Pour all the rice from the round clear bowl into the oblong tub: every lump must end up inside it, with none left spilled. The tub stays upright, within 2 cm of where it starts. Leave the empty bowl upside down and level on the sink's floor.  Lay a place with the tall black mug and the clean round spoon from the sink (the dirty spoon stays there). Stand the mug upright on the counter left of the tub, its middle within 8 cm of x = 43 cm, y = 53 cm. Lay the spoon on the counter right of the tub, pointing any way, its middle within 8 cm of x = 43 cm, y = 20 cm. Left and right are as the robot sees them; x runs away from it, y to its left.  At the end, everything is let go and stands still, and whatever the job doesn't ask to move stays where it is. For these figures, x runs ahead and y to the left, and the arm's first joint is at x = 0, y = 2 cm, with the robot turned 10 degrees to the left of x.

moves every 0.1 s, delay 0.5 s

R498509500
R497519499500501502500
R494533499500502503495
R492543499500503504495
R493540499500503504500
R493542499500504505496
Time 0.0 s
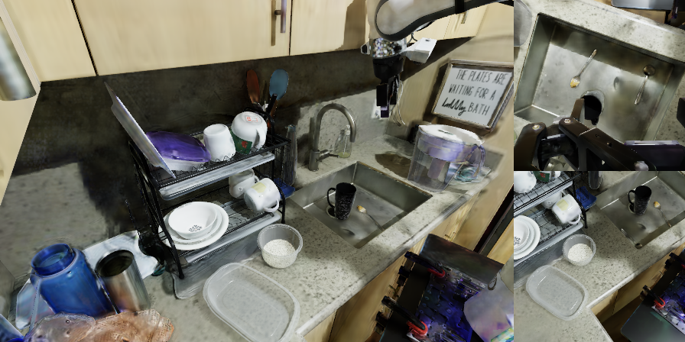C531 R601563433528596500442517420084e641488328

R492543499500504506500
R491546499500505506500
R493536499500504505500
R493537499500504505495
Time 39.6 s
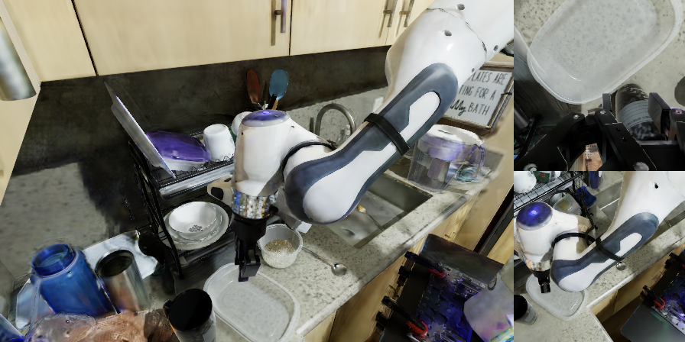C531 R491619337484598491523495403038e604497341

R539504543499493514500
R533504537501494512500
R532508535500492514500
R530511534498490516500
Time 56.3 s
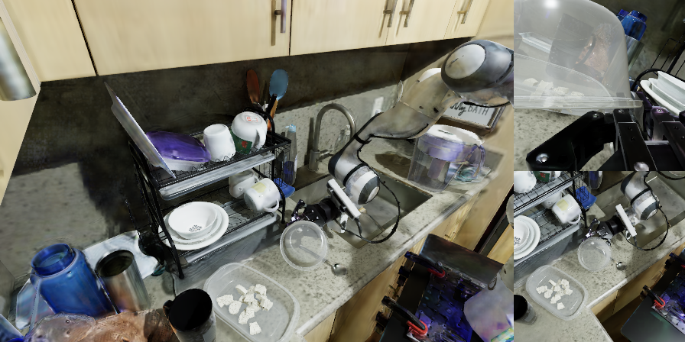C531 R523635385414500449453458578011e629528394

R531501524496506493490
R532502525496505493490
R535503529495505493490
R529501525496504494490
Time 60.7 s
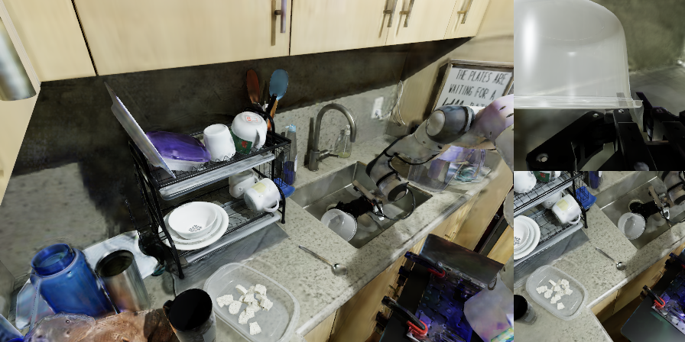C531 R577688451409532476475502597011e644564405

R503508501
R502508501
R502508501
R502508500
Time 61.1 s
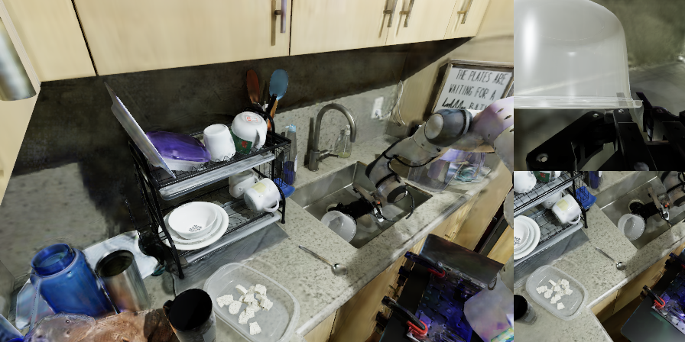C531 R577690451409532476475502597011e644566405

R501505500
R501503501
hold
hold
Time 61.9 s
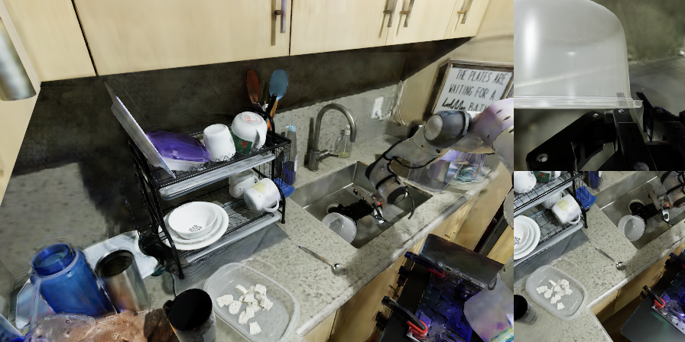C531 R578693451409534477475500597011e644567405

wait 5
R500500501500500500514
R499500500500500500512
R499501500500500500518
R498499499499500501511
R499498500499500500505
R500498501
R505500502500500498500
R509503502501500496500
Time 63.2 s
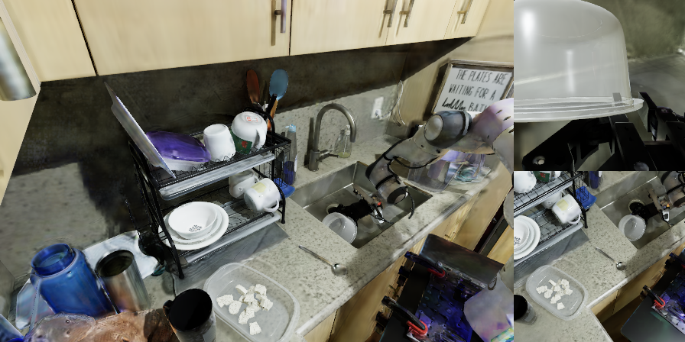C531 R578693451409535477475500597021e644567405

R515507504501500493500
R521510504502499490500
R525510505502499488500
R527509506502498486500
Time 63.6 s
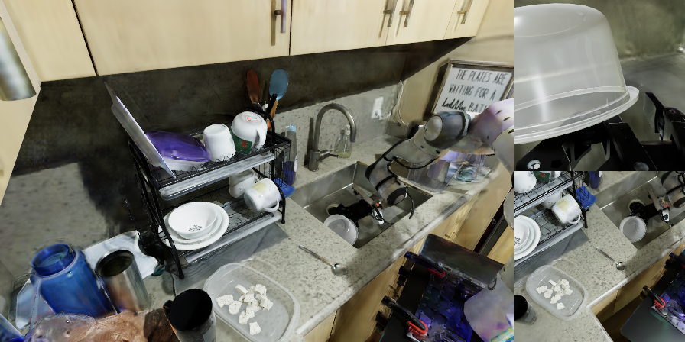C531 R579694452409535477476500597029e644568405

R528506507503497483500
R528502509503496481500
R529490510503496478500
R533484510503497475500
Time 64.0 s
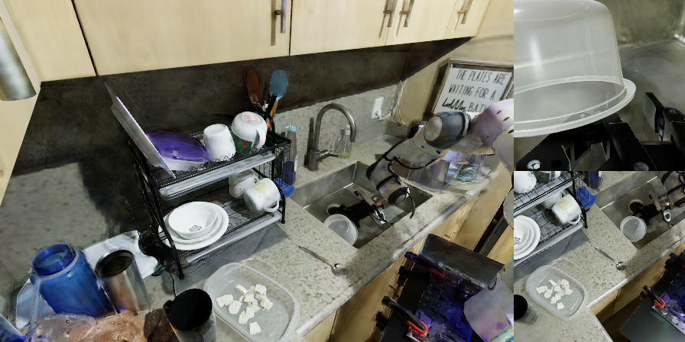C531 R582697454411540480478499597029e644567405

R535467506502498476500
R534450502501498478500
R530436495500498483518
R526428491499499487518
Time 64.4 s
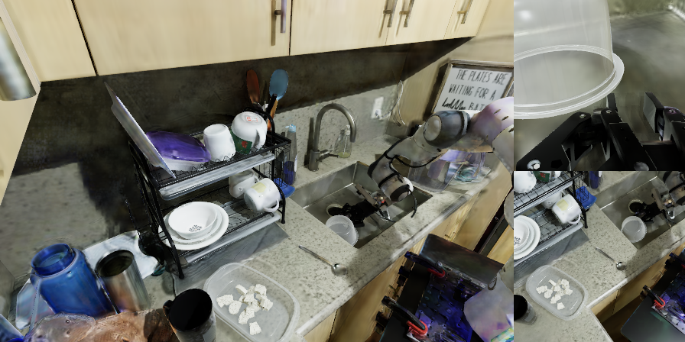C531 R590700458416551483478497598029e643565405

R520434485498499492519
R517444482498500494511
R511462480497500496500
R507477479496499497500
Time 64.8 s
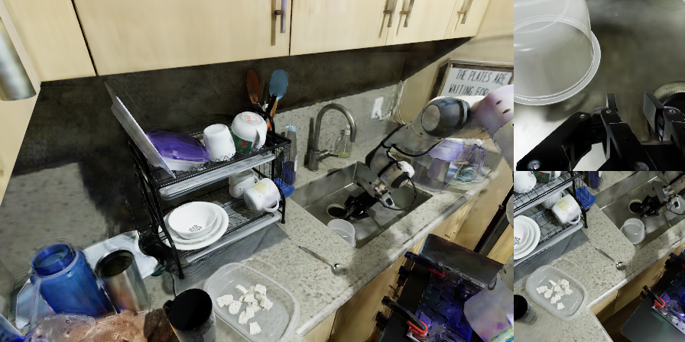C531 R598695465428568485476497597030e638554404

R504487481496499497500
R502491483496499497500
R502492485496499498500
R502491487497499498500
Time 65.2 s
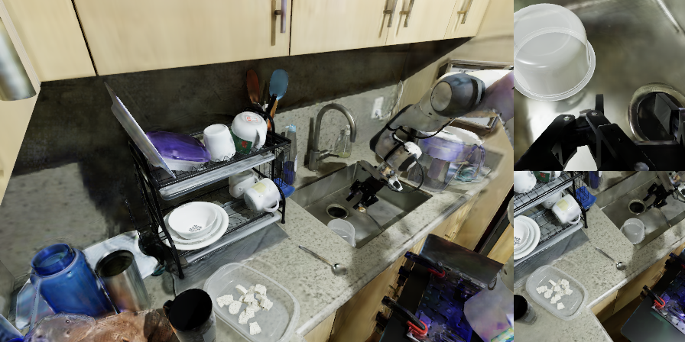C531 R603678467433573486476496597050e637540400

R502490489498499498500
R501491492
R500493495
R500497497
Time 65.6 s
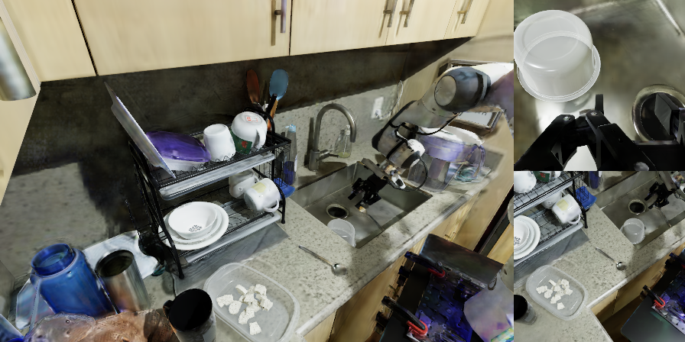C531 R604676465433573486476497597050e637536398

hold
R500502500
R500502501
R500502502
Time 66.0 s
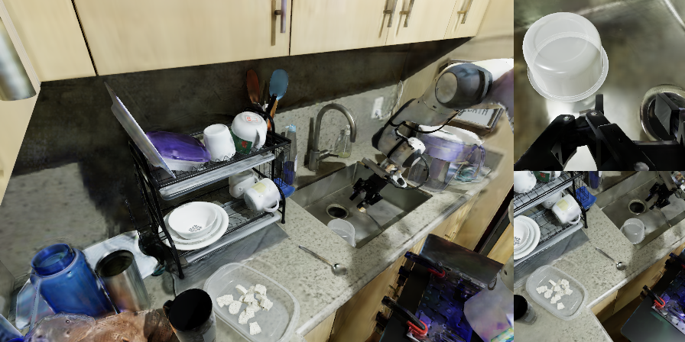C531 R605674462435574484475499597050e636534397

R500502503
R500502503
R500502503
R500502503
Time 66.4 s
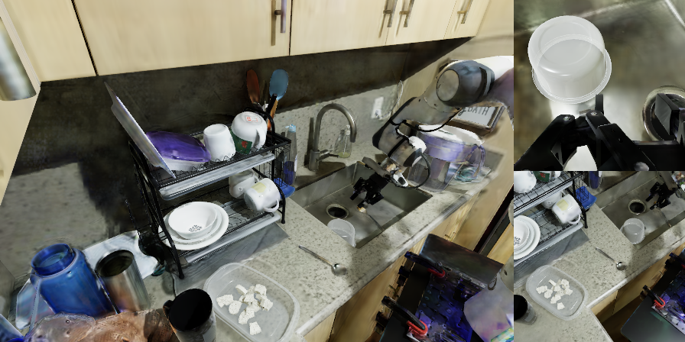C531 R605673461435574483475500597050e635532397

R500502503
R500502503
R500502503
R500502502
R500502502
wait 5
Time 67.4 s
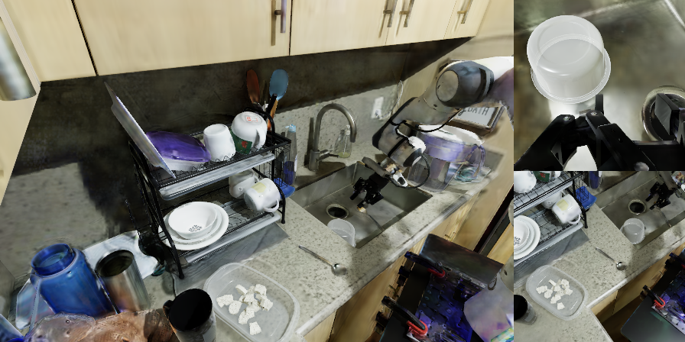C531 R605674462435574484475500597050e635533397

hold
hold
hold
hold
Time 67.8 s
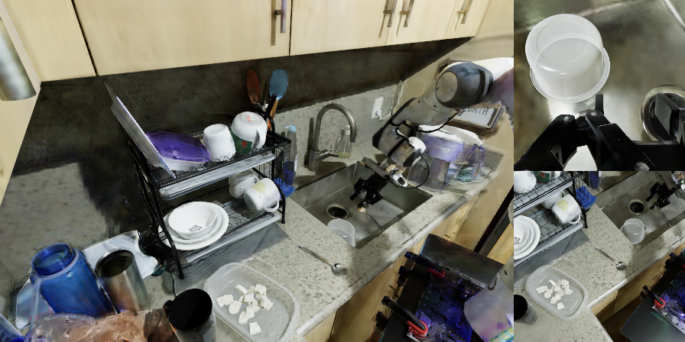C531 R605674462435574484475500597050e636533397

done
